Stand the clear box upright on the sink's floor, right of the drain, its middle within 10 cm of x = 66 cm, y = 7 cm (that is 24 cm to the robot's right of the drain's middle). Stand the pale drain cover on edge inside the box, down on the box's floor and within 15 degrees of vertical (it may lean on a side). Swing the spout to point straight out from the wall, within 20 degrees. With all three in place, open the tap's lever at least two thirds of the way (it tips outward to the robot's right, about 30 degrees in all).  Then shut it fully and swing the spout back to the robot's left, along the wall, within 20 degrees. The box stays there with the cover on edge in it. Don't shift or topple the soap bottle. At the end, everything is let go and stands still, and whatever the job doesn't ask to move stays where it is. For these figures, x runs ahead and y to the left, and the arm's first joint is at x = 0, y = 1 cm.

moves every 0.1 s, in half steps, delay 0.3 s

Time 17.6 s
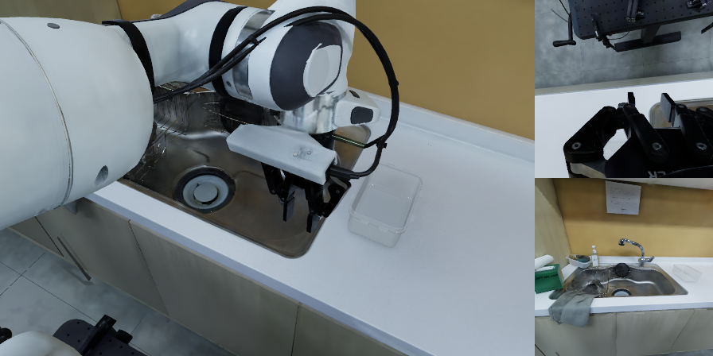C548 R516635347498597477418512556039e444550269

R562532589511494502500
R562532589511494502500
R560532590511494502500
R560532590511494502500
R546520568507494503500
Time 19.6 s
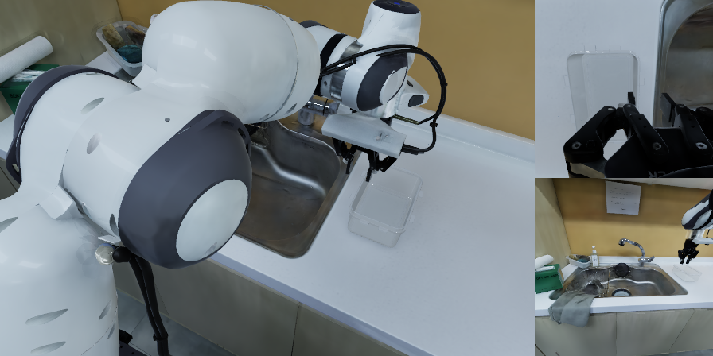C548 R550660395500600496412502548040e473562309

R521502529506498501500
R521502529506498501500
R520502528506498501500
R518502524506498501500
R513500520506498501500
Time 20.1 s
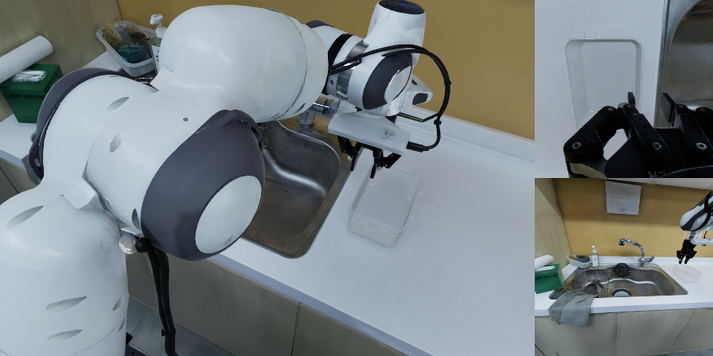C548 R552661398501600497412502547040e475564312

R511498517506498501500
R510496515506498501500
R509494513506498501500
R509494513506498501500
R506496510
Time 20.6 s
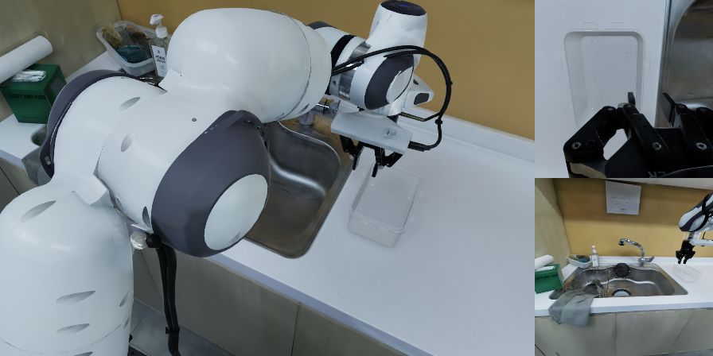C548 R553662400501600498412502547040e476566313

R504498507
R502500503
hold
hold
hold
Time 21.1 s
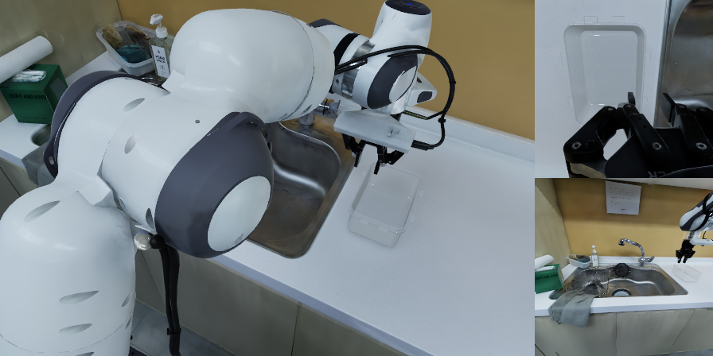C548 R555661401500600500411500547040e477566314

hold
R496520493
R491540487
R491540487
R489548486499498503500
R489546486
R490544488
R492536488
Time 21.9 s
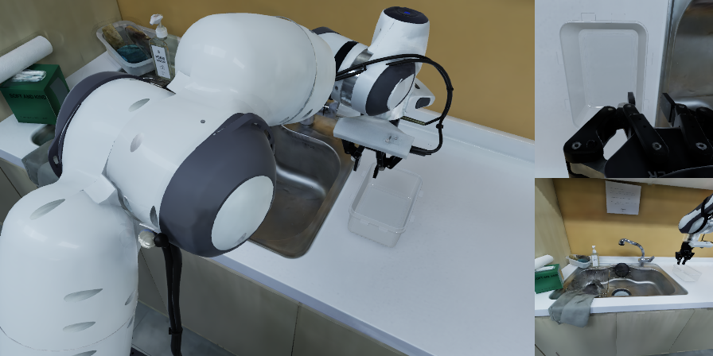C548 R554666401500600500411500546040e477567314

R491532489
R492526491
R492522491
R492522491
R492522491
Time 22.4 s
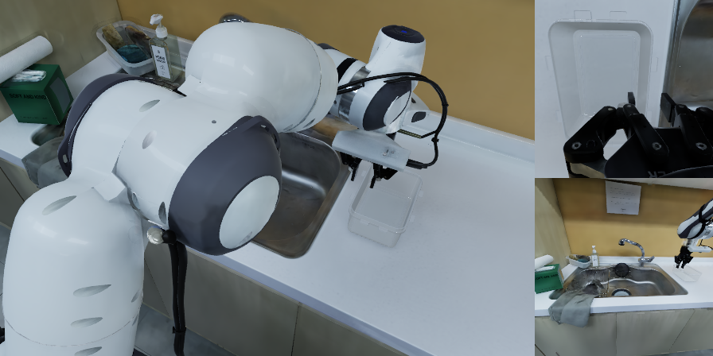C548 R554673401499600500411499546040e478568316

R492522491
R492518491
R492512491
R492506491
R492502491
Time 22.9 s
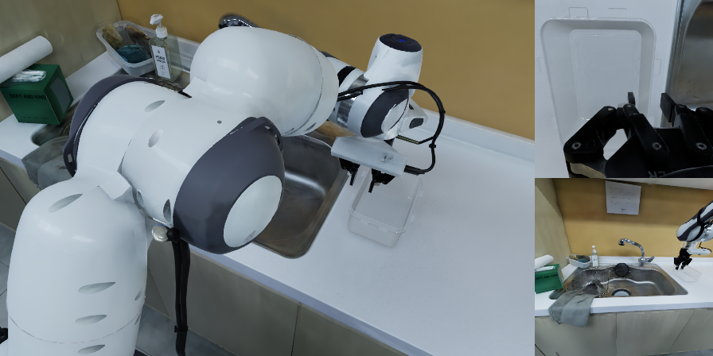C548 R554677401499600500411499546040e479569316

R492502491
R492500491
R492498491
R493496493
R494492494
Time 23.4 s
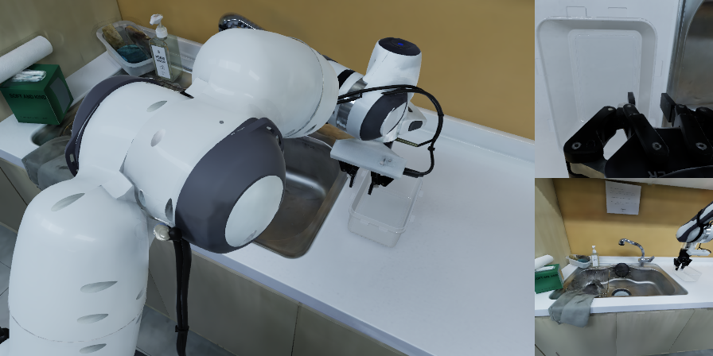C548 R554678400499600500411499546040e479569316

R495492496
R498494497
hold
hold
hold
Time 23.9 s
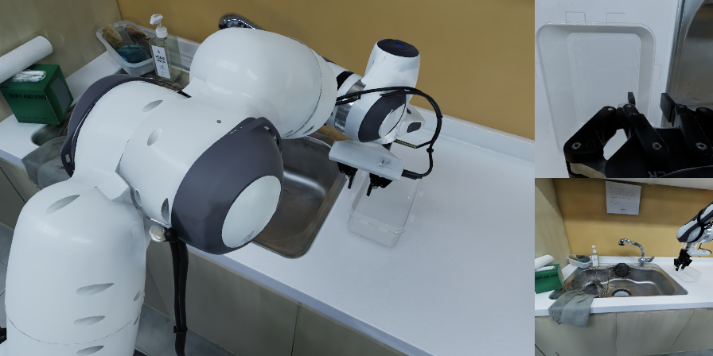C548 R553677400499600500411499546040e479568316

hold
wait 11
R502502503499500498460
R502502503499500498460
R502502503499500498463
R501502502499500498473
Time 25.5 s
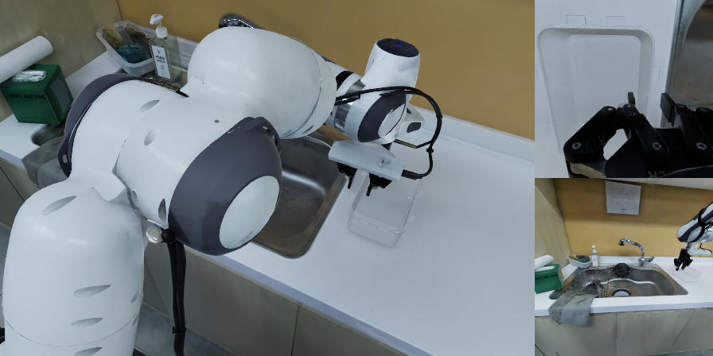C548 R553677399499600500411499546038e478568315

R501500502499500498483
R501500502499500498493
R501500502500500500494
R501500502500500500494
hold
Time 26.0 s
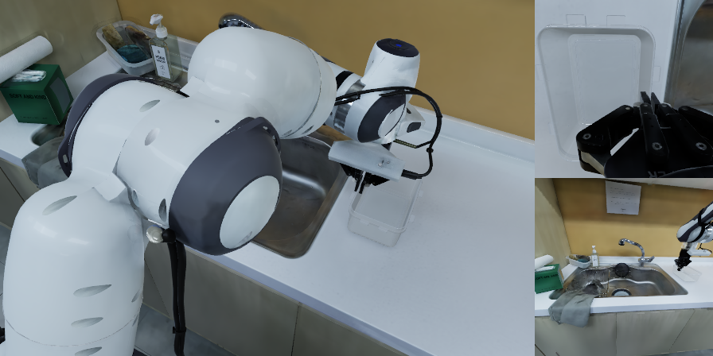C548 R553677400500600500411499545006e478568315

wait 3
R493474504
R488446508
R457426525
R426410536
R404426540
R398446537
R403468531496504500494
R409482525494504502494
R413488523494504502494
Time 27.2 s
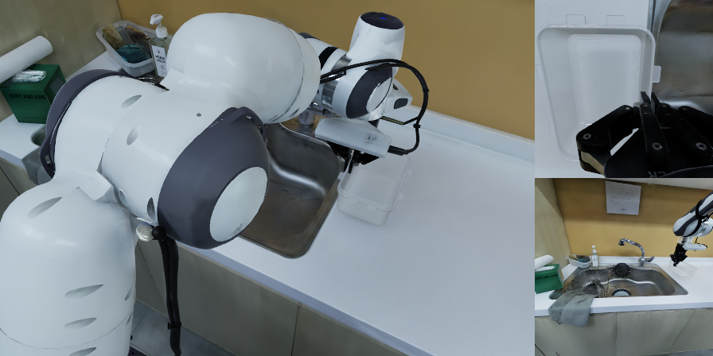C548 R541667411500600503410499544006e474566316

R414488522494504502494
R414488525494504499494
R414488525494504499494
R413488527494504499494
R416488528496506500494
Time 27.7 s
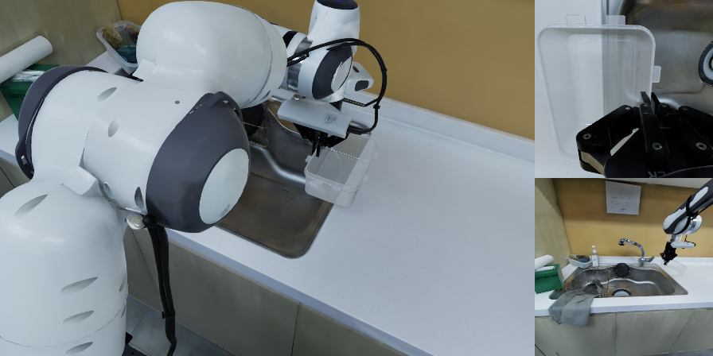C548 R526666420500600502410499544006e469566318

R418490531496506500494
R421492532496504500494
R428510532494504499494
R432528532494504499494
R440542532494504499494
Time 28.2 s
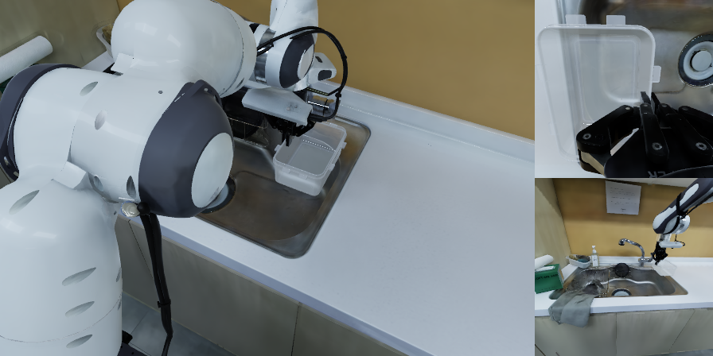C548 R509666428500600502410499544006e465566320

R459562524
R477576520
R490586514
R500590504
R504592500
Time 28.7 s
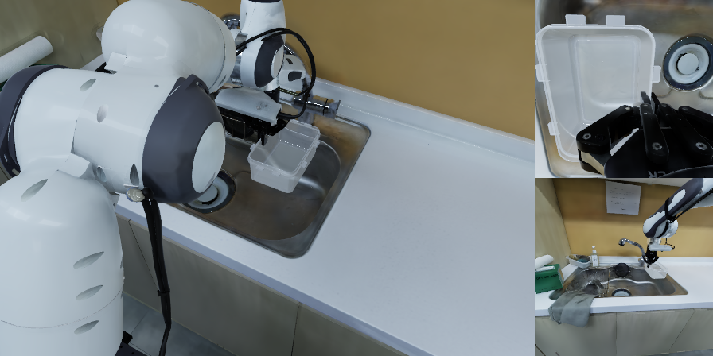C548 R497675434499600500410499544006e464570325

R506592494
R506592491
R507590488
R509590487
R509590487
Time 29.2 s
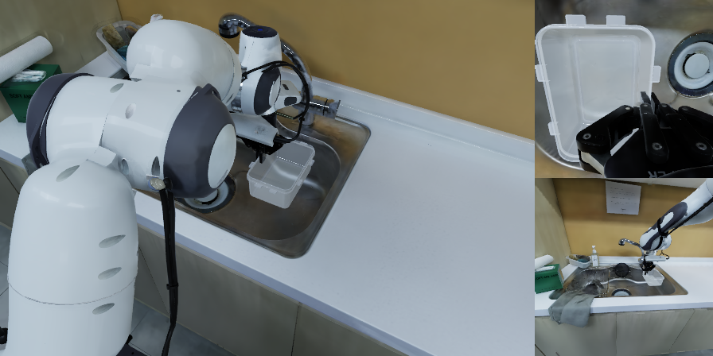C548 R497694436499600500410499544006e466576332

R511588488
R511580488
R512560490
R512546492
R513534494
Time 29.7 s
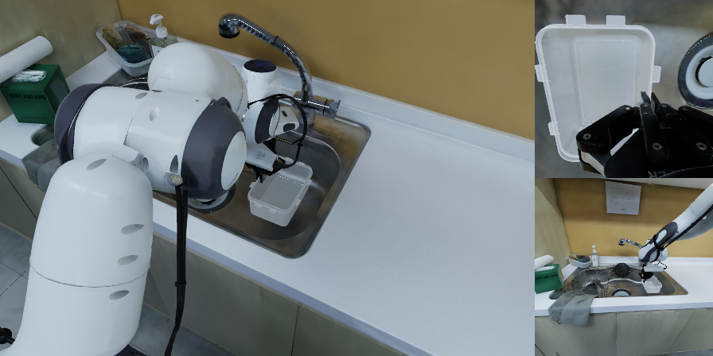C548 R497712435499600500410499544006e468583337

R512528497
R512524497
R513520499
R513512499
R513510499
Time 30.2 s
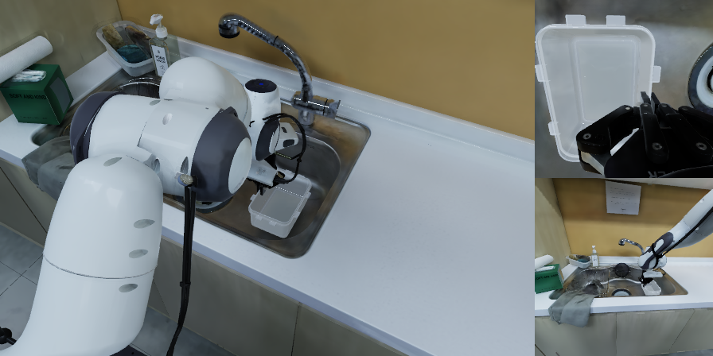C548 R497721434499600500410499544006e469588340

R512510500
R512510500
R511512498
R511508498
R511504498
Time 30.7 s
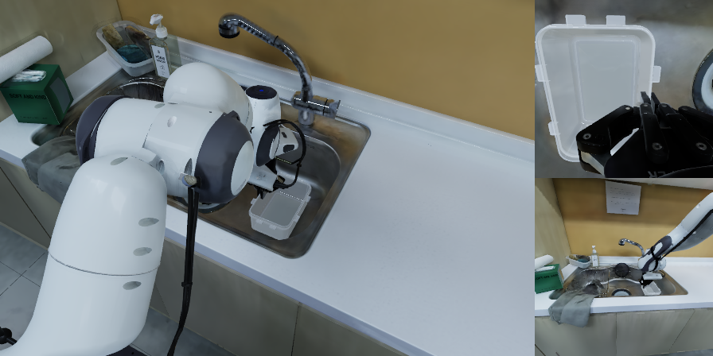C548 R497725434499600500410499544006e469590342

R511504498
R509502496
R509502496
R509502496
R509502496
R509502496
R507502496
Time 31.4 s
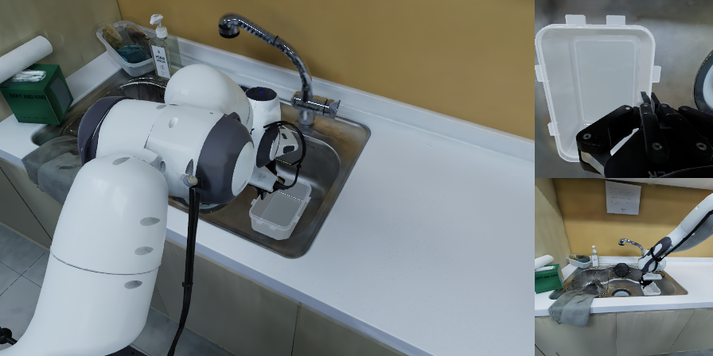C548 R497725434500600500411500545006e469591342

R503502498
hold
hold
hold
R500500500500500500540
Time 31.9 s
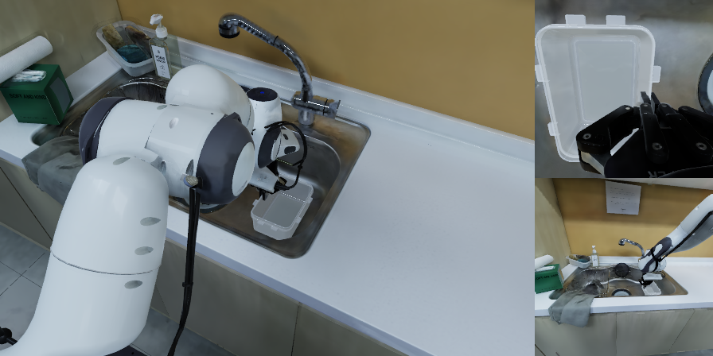C548 R499726434500600500411500546006e470591342

R501500502500500500540
R501470502500500500540
R499438503500500500540
R485418510499510506540
R469404511496522512540
R450420511491532520540
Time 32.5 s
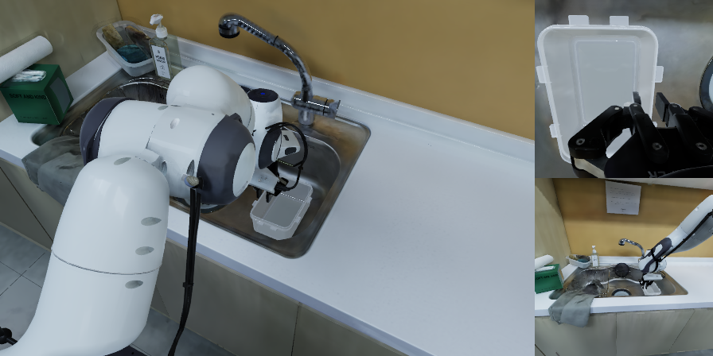C548 R499725434501600500411500546036e470591342

R433442514490540525532
R426464519490544528523
R423478521491546530513
R426486526491546530500
R426490529489548531500
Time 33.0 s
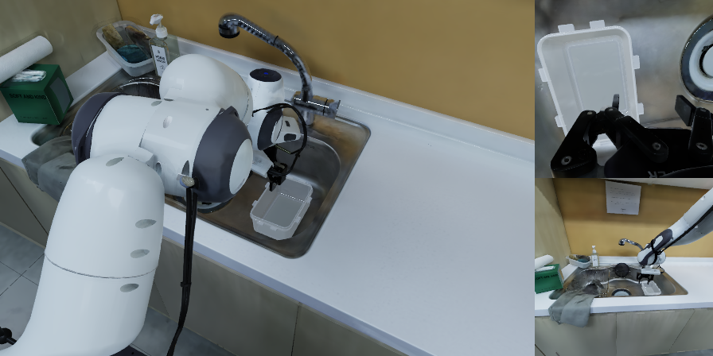C548 R494715438493600499422495562084e469589341

R428492532490548533500
R427490535490548533500
R427488535492546531500
R427486535492546531500
R425484534490546533500
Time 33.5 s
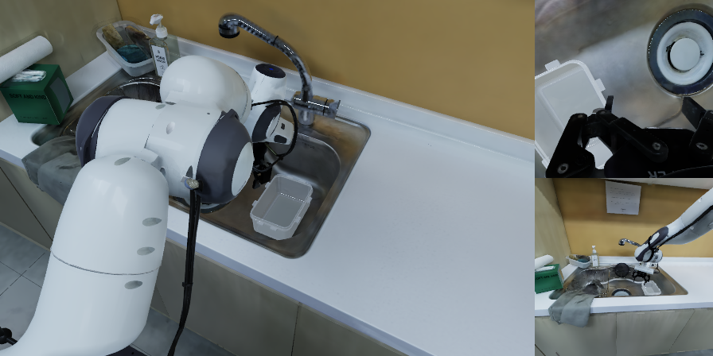C548 R484715442477597499445488583088e469592342

R425482534491546534500
R426486533491546534500
R428488532491546534500
R430500531490548533500
R432510532492548531500
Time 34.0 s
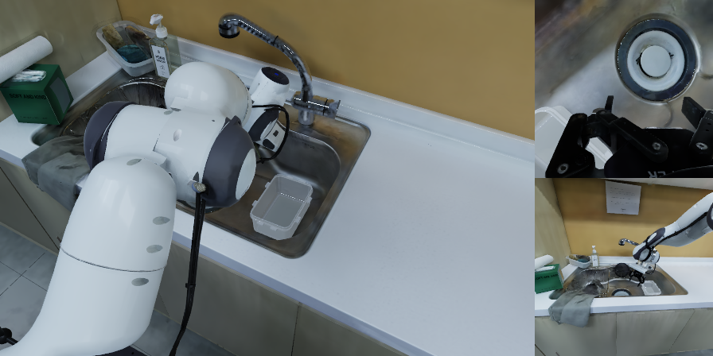C548 R474716448463593504475485596088e470596344

R436528534493548530500
R439540534494548532500
R444558531495548529500
R449564528495546529500
R460548523496534524500
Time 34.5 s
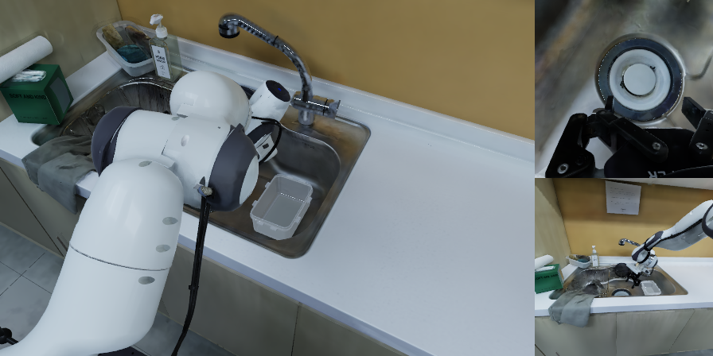C548 R464721452450586512506489599088e471601346

R465540523497530521500
R469528525499528520500
R468520528500526519500
R470518527501522516500
R475510523501518513500
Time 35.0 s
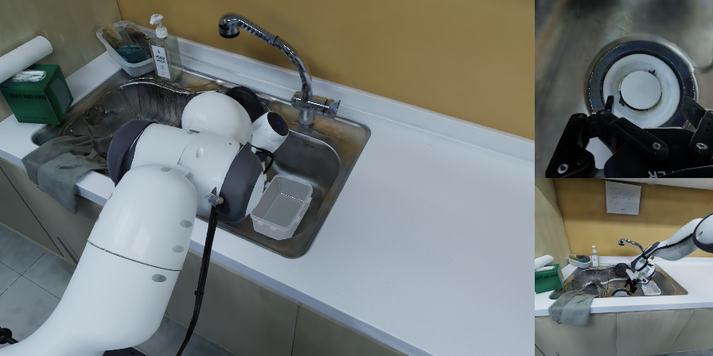C548 R459734454445581521529495595088e472609349

R476504522500516512500
R478500521500514512500
R477498520500512512500
R479498519502512511500
R479500519502512511500
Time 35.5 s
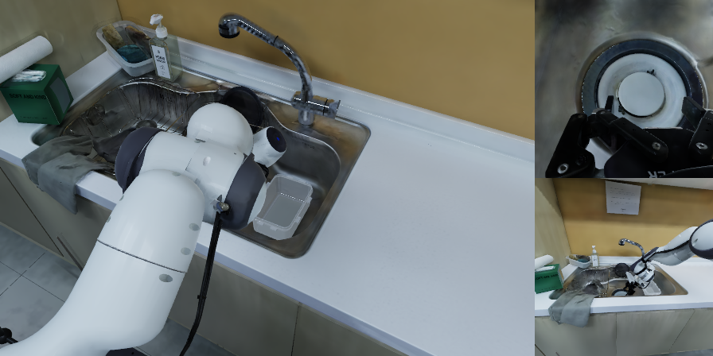C548 R456740455443578526539498592088e473613350

R479500519502512511500
R480494517502508511500
R482490516503506508500
R485484517503504508500
R485482514503504508500
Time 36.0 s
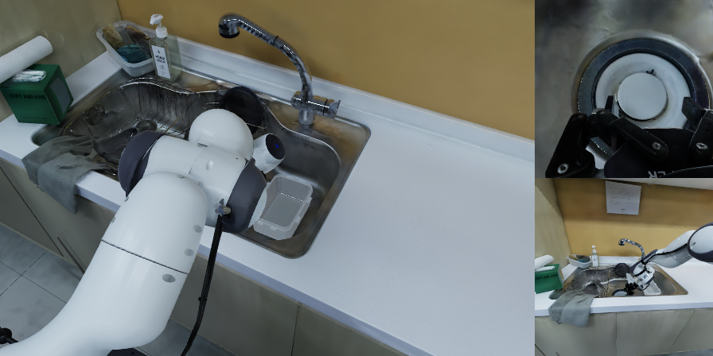C548 R455743456442577529544500590088e473616350

R485480514502504506500
R484480512502502506500
R485484510
R489488505
R493492500
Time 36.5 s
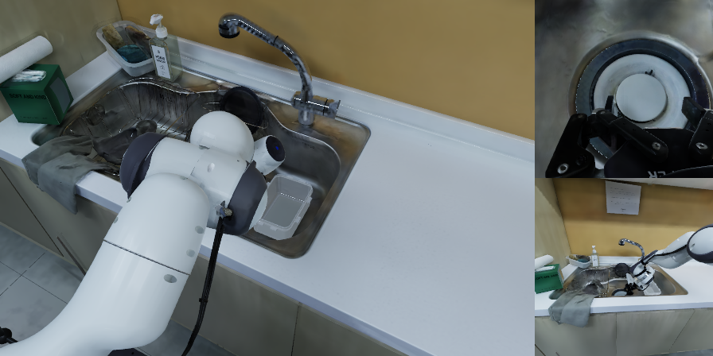C548 R455743457442576530546500589088e474617350

R498496497
R498496497
R500498496
R500498496
hold
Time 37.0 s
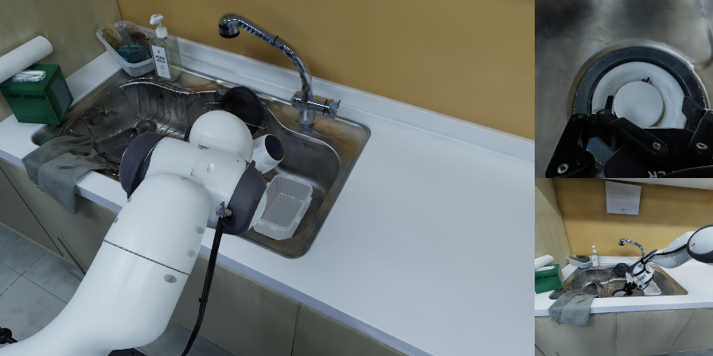C548 R453742458441575531546500589088e473617350

hold
R503498498
hold
hold
hold
hold
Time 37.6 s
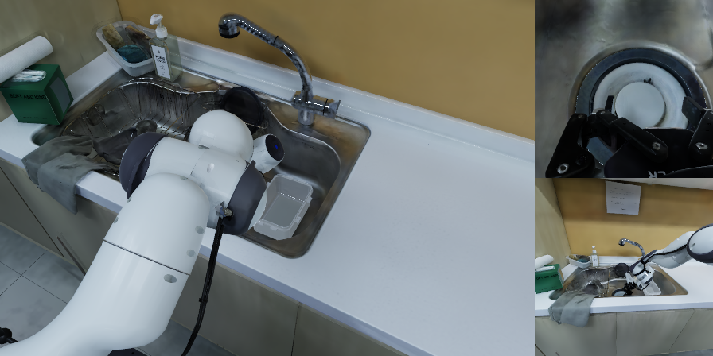C548 R453741458440574530546500589088e473617350

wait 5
R490514499
R483524504
R483526504
R484534505
R490538506
R497536509
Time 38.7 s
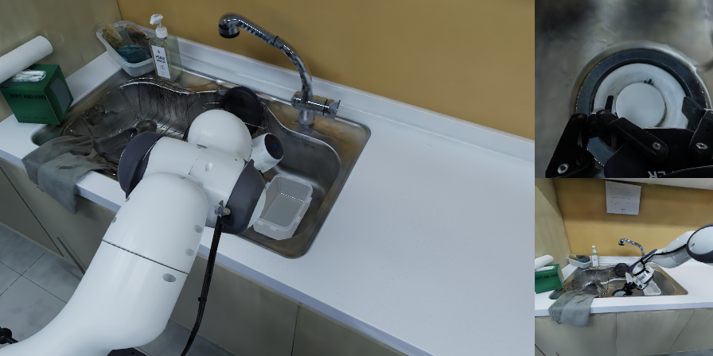C548 R452742458440575529545501589088e473617351

R501536513
R505534516504504500500
R506534517504504500500
R505534518506504498500
R505536518506504498500
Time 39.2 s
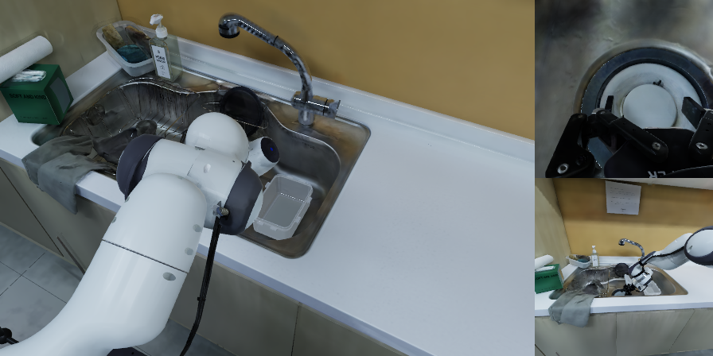C548 R450745457440575528544502590088e472619351

R505534518506504498500
R506530520506504498500
R506526520506504498500
R506520520506504498500
R505518518506504498500
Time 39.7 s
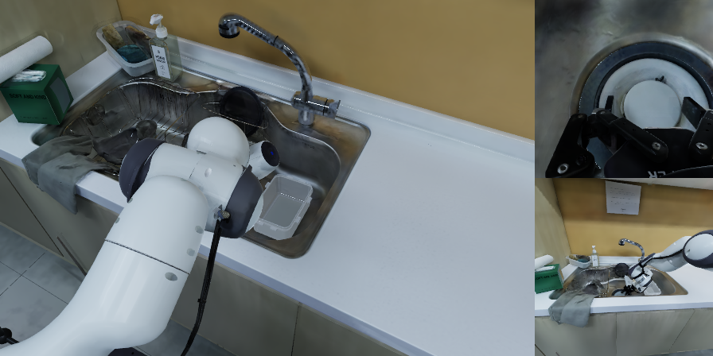C548 R450748456439575528545503589088e472621351

R503518519505502497500
R501516516506502498500
R500512512
R500510504
R502510499
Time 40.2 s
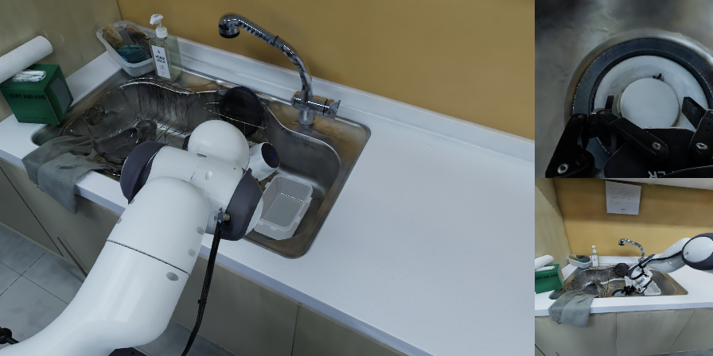C548 R450749458440575529546502589088e472623352

R502510496
R502510496
R502510496
R502510496499500498460
R502510496499500498460
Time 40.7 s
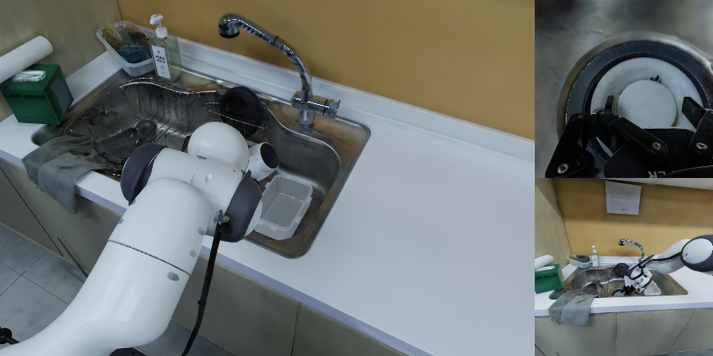C548 R450749459440574531546500589088e472624352

R504512495499500498460
R503510493499500498460
R504510495499502498460
R504510495499502498460
R504510495499502498460
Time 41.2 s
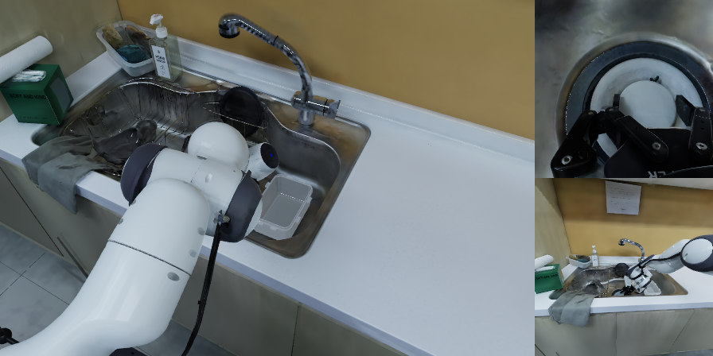C548 R450749460440574531546500589073e472624352

R504510495
R504510495
R504510495
R504510495
R504510495
R504510495
R504510495
R504510495
R504510495
R504510495
R504510495
R504510495
R502478496
R501448497
R510406494495500492490
R520362490491500482490
R536338482482500469490
R533356481484502472490
R548360471482502464490
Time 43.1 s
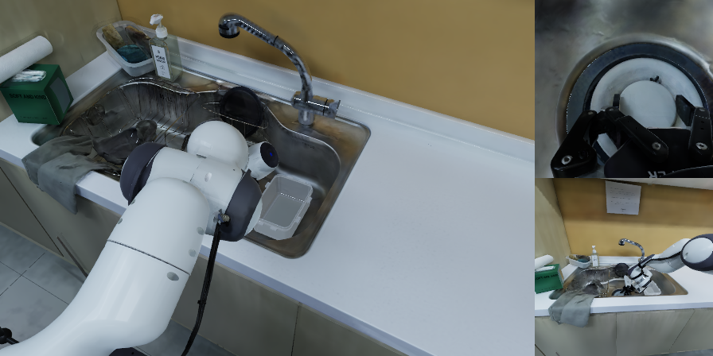C548 R450746459441575530545500589073e470620352

R552378448474502460490
R560388431468502454490
R561386425466502451490
R562380422464504452490
R570388417464506452490
